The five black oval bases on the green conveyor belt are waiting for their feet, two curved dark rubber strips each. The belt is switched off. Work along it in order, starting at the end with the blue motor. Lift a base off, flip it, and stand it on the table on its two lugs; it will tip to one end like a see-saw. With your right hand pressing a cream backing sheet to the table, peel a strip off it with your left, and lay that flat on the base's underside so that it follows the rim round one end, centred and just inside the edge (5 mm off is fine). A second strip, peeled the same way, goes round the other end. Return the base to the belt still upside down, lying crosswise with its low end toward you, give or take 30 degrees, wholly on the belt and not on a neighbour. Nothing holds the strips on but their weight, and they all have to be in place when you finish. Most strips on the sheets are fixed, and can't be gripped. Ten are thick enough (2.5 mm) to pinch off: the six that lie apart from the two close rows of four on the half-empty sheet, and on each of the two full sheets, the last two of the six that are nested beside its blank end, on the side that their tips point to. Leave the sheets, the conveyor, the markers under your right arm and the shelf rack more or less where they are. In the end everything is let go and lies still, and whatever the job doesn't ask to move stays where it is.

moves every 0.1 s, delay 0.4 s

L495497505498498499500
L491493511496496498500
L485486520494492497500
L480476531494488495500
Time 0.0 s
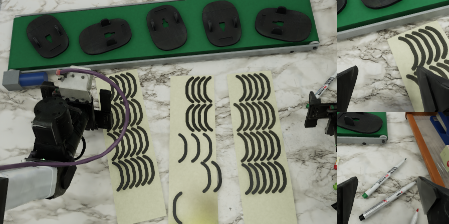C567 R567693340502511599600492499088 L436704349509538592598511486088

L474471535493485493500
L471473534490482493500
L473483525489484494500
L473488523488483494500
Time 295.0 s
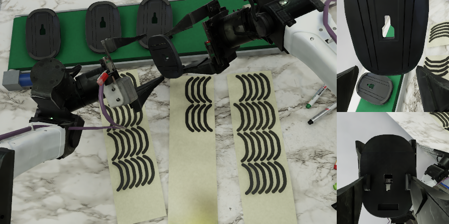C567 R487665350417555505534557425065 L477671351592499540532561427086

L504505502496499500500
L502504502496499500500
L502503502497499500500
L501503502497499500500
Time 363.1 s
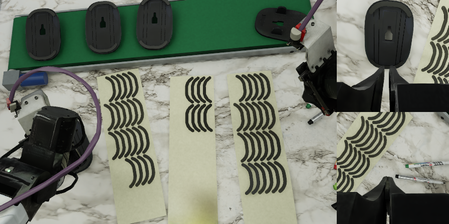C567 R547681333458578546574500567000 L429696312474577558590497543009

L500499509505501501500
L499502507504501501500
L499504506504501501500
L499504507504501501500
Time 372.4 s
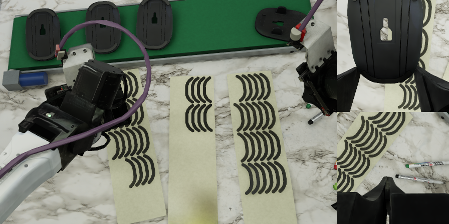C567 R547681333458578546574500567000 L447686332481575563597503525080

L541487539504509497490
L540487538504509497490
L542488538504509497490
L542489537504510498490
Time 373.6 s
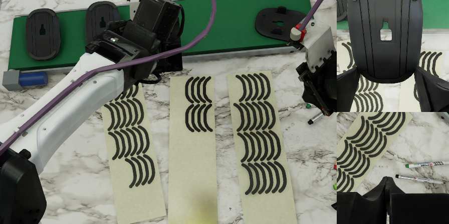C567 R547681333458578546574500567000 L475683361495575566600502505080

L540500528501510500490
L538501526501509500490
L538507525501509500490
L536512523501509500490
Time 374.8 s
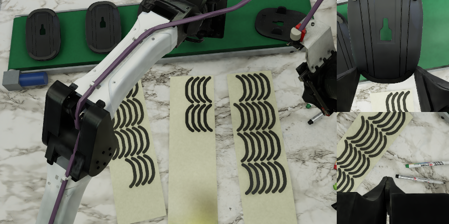C567 R547681333458578546574500567000 L497691384507575566599503487080

L515513503502502497490
L515512503503502497490
L515512504503502497490
L515509504503502497490
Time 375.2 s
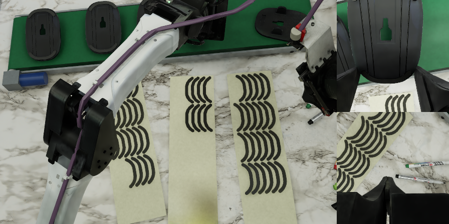C567 R547681333458578546574500567000 L497694384507575566599503486080

L515504504503502497490
L515502504503502497490
L514502503502502498490
L513503502502502498490
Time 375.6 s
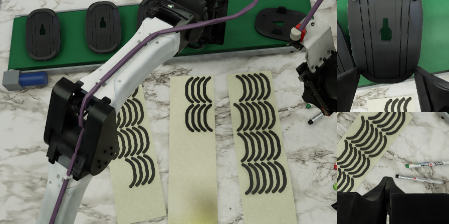C567 R547681333458578546574500567000 L497698384507575565599503486080

L513503502502502498490
L513501502502502498490
L510498502502501498490
L506497502
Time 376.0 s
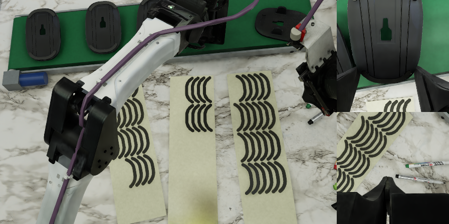C567 R547681333458578546574500567000 L498698384507575566599503486080

L502495503
L500494503
L500495503
L500495502
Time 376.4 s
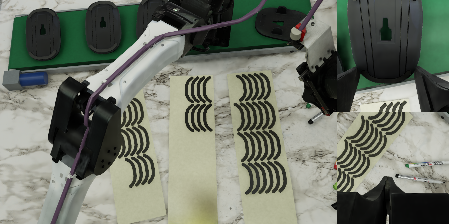C567 R547681333458578546574500567000 L501700384509575566599502484080

L500496501
L499498500
hold
hold
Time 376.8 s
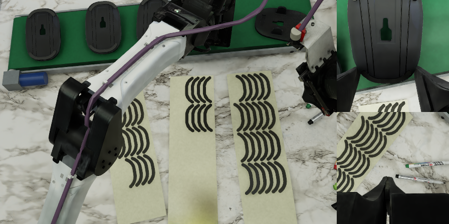C567 R547681333458578546574500567000 L501699384510574567599501484080

L499502500
L499504500
L499507500
L499509499
L499512498
L498515497
L497517496
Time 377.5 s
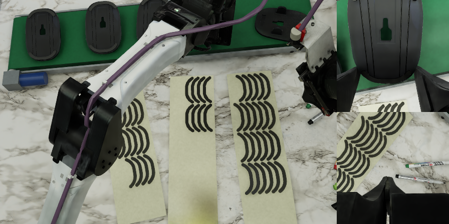C567 R547681333458578546574500567000 L502699385510573567599501484080

L497516497
L497517496
L497516496
L496518496
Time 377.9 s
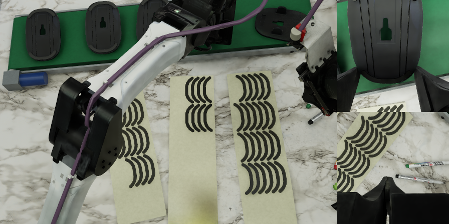C567 R547681333458578546574500567000 L502699386511572568599500484080

L496517496
L496516496
L497516496
L497515496
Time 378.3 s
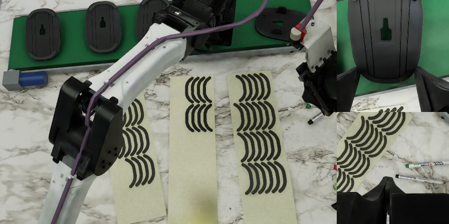C567 R547681333458578546574500567000 L502700386511572568599500484080

L497514496
L496515495
L496515495498500502490
L497514495498500502490
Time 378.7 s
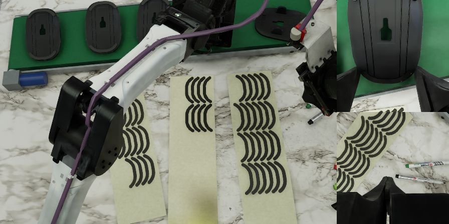C567 R547681333458578546574500567000 L502701386511572568599500484080

L498508497
L498504498
L497504498
L497504498
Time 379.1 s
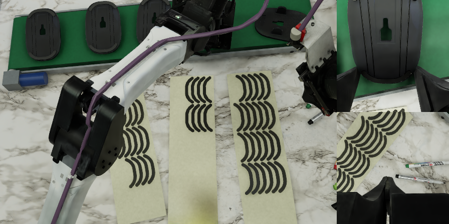C567 R547681333458578546574500567000 L502703385511573568599500484080

L497504498
L497504497
L498504497
L498504497
L497504497
L497504497
L497504497
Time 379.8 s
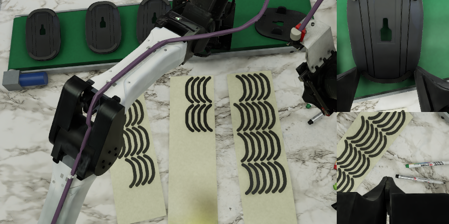C567 R547681333458578546574500567000 L502704385511572568599500484080

R500500504500499500540 L497502497498500501514
R499499508500498500540 L497500497498500501508
R499499512500497501540 L497500497498500501507
R498495516502496501540 L499500496
R498490521504494502540 L499499494
R498487524505493503533 L499498492
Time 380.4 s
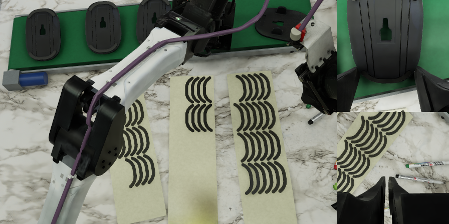C567 R547681333458578545574501567022 L502704385511572569599500484083

R497487527505492503511 L499497490
R498489527504492503505 L498495488
R497489528504491503500 L497493485
R496489529505490504500 L496491483497501502500
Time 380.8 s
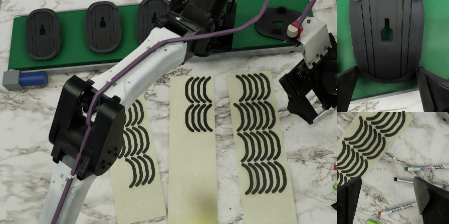C567 R547683336456579543572502569080 L502704386510572569599501484086

R496489531505489504500 L496482483497501502500
R496489532505489505500 L498473484
R495489532505489505500 L498458484
R495489532506488505500 L498444484
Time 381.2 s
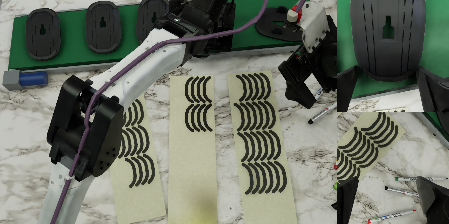C567 R546682344452577542568502573087 L501704385510572569599500485086

R496490522505490504500 L500443489
R496490520505491504500 L492435493503503498500
R497490518504492504500 L483429495505504497500
R496489522504492504500 L475424495504506497500
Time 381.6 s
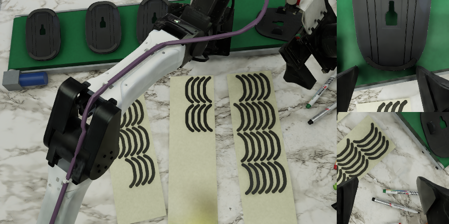C567 R546681354446574540562502579087 L499704380508576565599503485086

R498491517503494503500 L480433498505505495500
R498492515503493503500 L471445497503506497500
R498493514503493504500 L466459493500508498500
R497491520504492504500 L460466488497510500500
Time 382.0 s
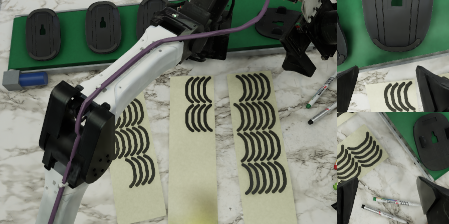C567 R545681361441571539556501583087 L496698375505579560598507483086

R498492516504494504500 L469466492499508499500
R498493515503494504500 L469462493501509498500
R498493515503494504500 L469462492501510498500
R497492521504493504500 L463465488499512498500
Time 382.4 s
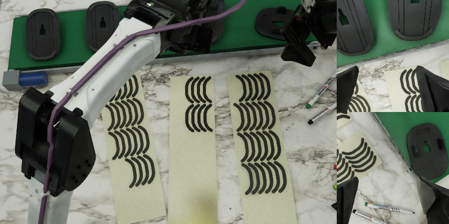C567 R545680366438569537552500585087 L487689373506581558598507479086

R498493516504494504500 L470465493501510498500
R498496514503494504500 L468467493501510498500
R498496513503494504500 L469469491500511498500
R497493519504493504500 L464472488498513498500
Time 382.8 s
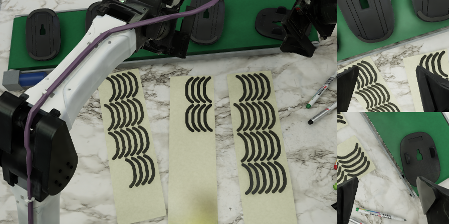C567 R544680371435567536548499588087 L476687369507585552596509473086

R498494514503494504500 L470472492500510498500
R498496512502494504500 L468472492500511498500
R498498510502494504500 L469473490500512498500
R498498515503494504500 L464474487499514498500
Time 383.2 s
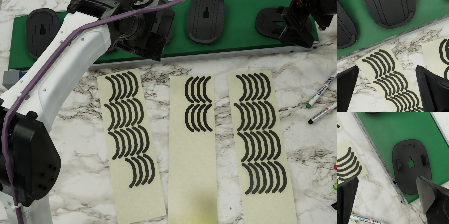C567 R544681376432565535545498589087 L465685367507588547594510466086

R499498511503495504500 L470474490501511497500
R499500510502496504500 L469473490501511497500
R499500509502496504500 L470474489501513497500
R498498513503495504500 L465475487499514497500
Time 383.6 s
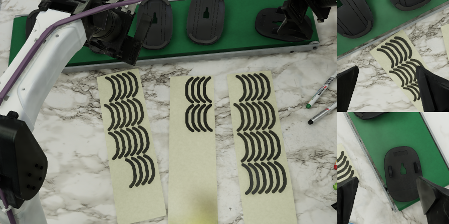C567 R543681381430563534541497591087 L453684364508591541591510459086

R498498510502496503500 L472476490501511497500
R499501506501496503500 L471476489501512497500
R499503502500497503500 L471475490501513497500
R498504503501498503500 L465474488500514497500
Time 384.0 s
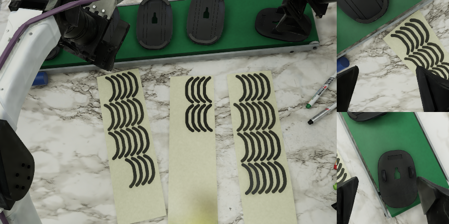C567 R543683385428561533539496592087 L442684361510593535587509452086

R499502503501498502500 L471473492502511496500
R499503505502498502500 L471472493503512496500
R498506506502498502500 L472473494503513496500
R498506507503498503500 L470474494502514496500
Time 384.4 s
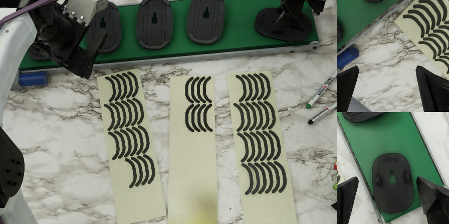C567 R543686388427560532537496593087 L430684357511596527583506445086

R498502507504498503500 L477476497503511496500
R498500507504498503500 L481481497502510496500
R497502505503498502500 L487487497500510496500
R498504504502498502500 L486488498500509495500
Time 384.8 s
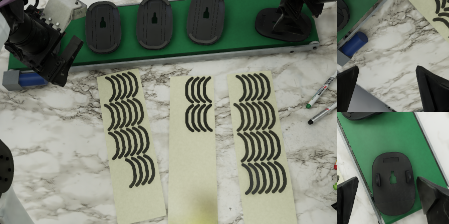C567 R543688388427561531537497593087 L419682353513597521579503438086

R498505503501498502500 L485488500501508495500
R498505503 L489488500502506495500
R497504503501498502500 L493488501502506495500
R497502503502498502500 L496487502503505495500
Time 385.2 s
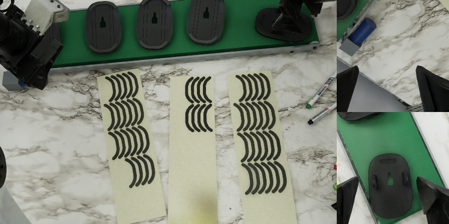C567 R542689389426560532537495593087 L411680351514597518574502433086

R497500504503498502500 L496487503503505495500
R497499504503498502500 L495488502503504495500
R497501504503498502500 L494488502503504496500
R497502503502498502500 L496489503504503496500
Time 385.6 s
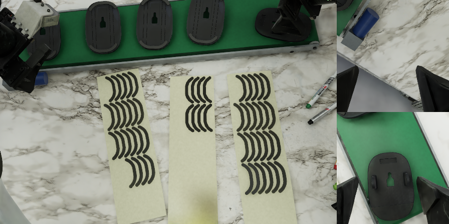C567 R542691389426560531537497593087 L406680350514598515571500429086

R496502502502498502500 L499489504504502495500
R497502501 L501488505504502495500
R497502501 L503488505504501495500
R497502500 L503488506505501495500
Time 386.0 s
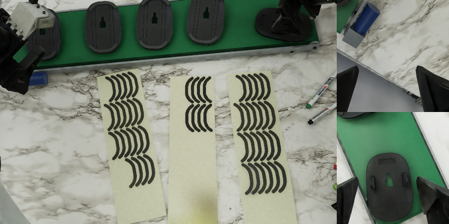C567 R542691390426560532537496593087 L403680349515598513569499427086

R497502500 L503489505505501495500
R497502500 L503490505504501496500
R498501500 L502492503503500497500
L503495502
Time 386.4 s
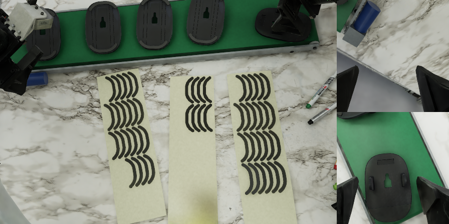C567 R542691390426559532537495593087 L403679349515598512568499427086

L502499500
hold
hold
hold
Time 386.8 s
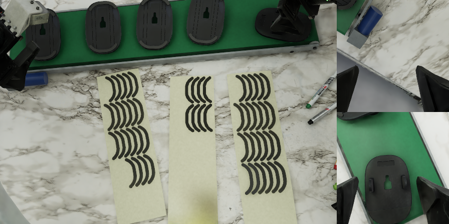C567 R542692390425558532535495593087 L403677350519597516568499426086

R504504501
R508509501501501500500
R508512501
R508514501
R507505504503501500500
R505500506504501500500
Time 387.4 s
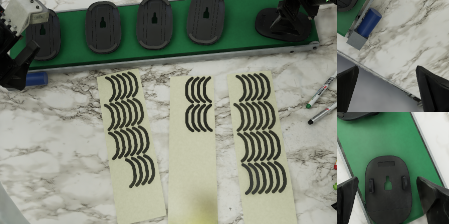C567 R541692390425558531535495594087 L404677350520597516567498426086

R504498504504501500500
R503499503
R503499502
R503495503
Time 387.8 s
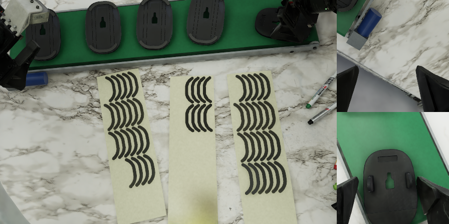C567 R543698390425558530535497594087 L404677350520597516567498426086

R503493504503501500500
R504492503
R504492502
R504492502
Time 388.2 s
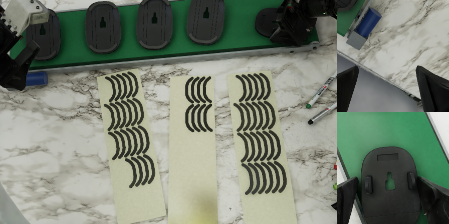C567 R543702390424558531535496594087 L404677350520597516567498426086

R504492502
R504492502
R504492502
R504492502
R503492502
R503492501
R501493501
R501493501
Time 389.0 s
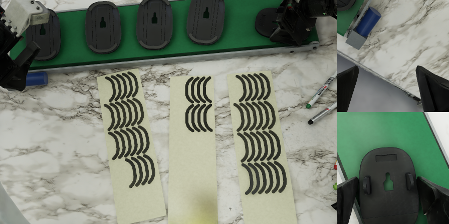C567 R543702390424557531535495594087 L403677350520597515567498426086

R501493501
R500493501
R500493501
R500493501
R501494501
R501495501
R500498500
hold
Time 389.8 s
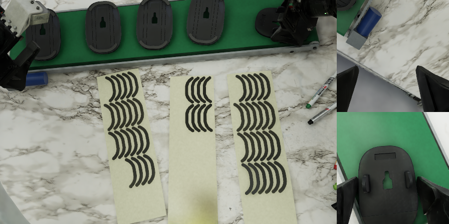C567 R543702390424557532535495593087 L403677350519597516568498426086

R500502500
R500502500
R500502500
hold
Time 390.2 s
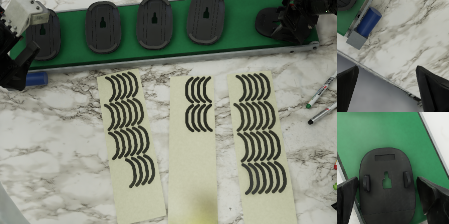C567 R543700391424557532535494593087 L403677350519597516568498426086

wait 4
R500501499500500500464
R500501499500500500464
R500501499500500500473 L500499500
R499502499499500500486
R499493498499500500486 L505499499501498498500
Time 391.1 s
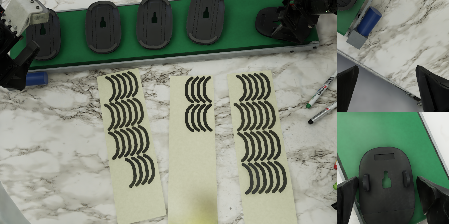C567 R544700391425557533536494593083 L403677350519597516568498426086

R500484496499500500486 L511499498501496496500
R500469494 L517498496502494492500
R500454493 L523497496503492489500
R500454495 L522497499503494490500
R493450490500503504490 L525497499503493488500
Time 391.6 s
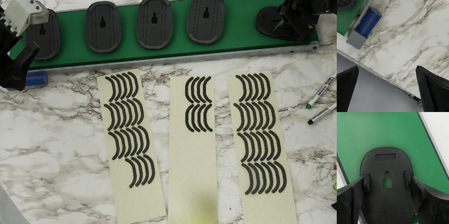C567 R544700390425558533536494593066 L403677350519597516568498427086

R486452484496506507490 L528497500504492486500
R484461483493508508490 L529499499503493486500
R479468483491511511490 L534497498503491484500
R471476484489513514490 L538495499504490481500
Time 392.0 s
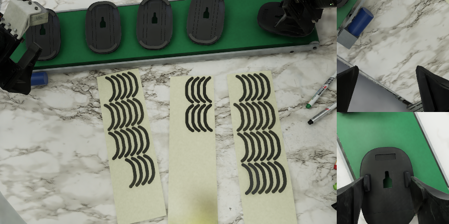C567 R544692390425558533536494593066 L407676347523596518574495432086

R466485482487514517490 L543495496504488478500
R463484486487515518490 L546494496504487476500
R464483490489516519490 L547492497504487475500
R466481493489517520490 L547492499503487474500
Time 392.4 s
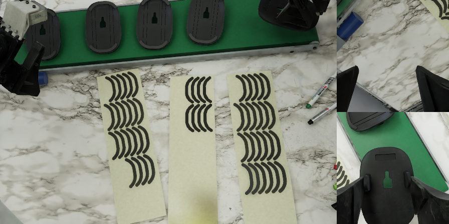C567 R542680385425555536545502589066 L412676344531593522579488440086

R467483493489517521490 L547492499502488474500
R467483494489516521490 L547492499502488473500
R466483494490515522490 L548491499501489473500
R466483493490515522490 L547490499501489473500
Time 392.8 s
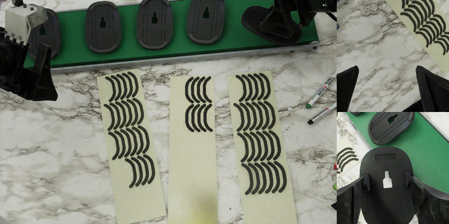C567 R533679377423550539555524580066 L422675340543586529584474452086

R466482492490514523490 L546488500501490472500
R467480493490514523490 L546489499500490472500
R467479494490513523490 L545488499500491472500
R468479493490513524490 L545487499500492472500
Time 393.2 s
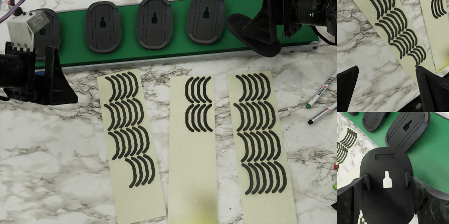C567 R525677373421542544561546565066 L433674336555576535583456464086

R468479492490512524490 L545485499500493471500
R468480491490512525490 L544485499499494471500
R468478491491511525490 L543484499499495471500
R469477491491511526490 L543483499499495471500
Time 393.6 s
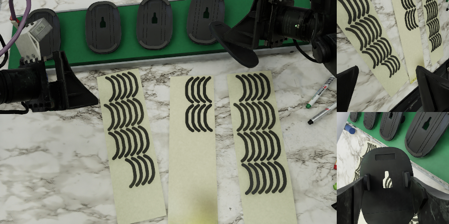C567 R516677368420534549558566549066 L444673332565564541575438476086

R469476491491510526490 L542482499499496471500
R470475491491509527490 L541480498499497471500
R471475490491509528490 L540479499499497472500
R471477489490508528490 L539478499500498472500
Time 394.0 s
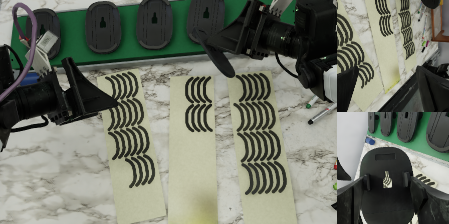C567 R507676363419526553547583531066 L455673329574549545560421487086

R472480489490507527490 L539478500500498473500
R474483491491506526490 L536477503501498476500
R482489496494505520490 L525479507503498482500
R487496498494505516490 L520483513503497486500
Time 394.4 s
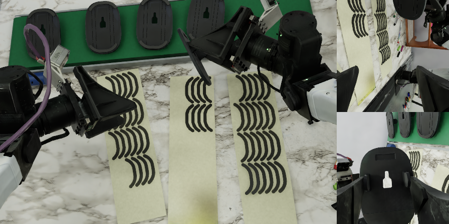C567 R498673359419516556529594516066 L465672325581533548540408497086

R490503500494504513490 L517488514502497489500
R490505499495504511490 L517493514501498491500
R490508499496503509490 L516496510501499493500
R491509499497502507490 L511498511502499495500
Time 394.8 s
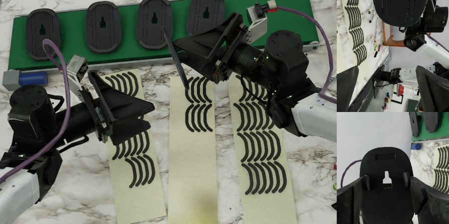C567 R491667354419503558509599507066 L475668323587518547520402500086

R493509499498502506490 L509499512503499497500
R494509500498502505490 L508500513503499498500
R494509499498502505490 L509501513
R493510498498502505490 L509498514503500499500
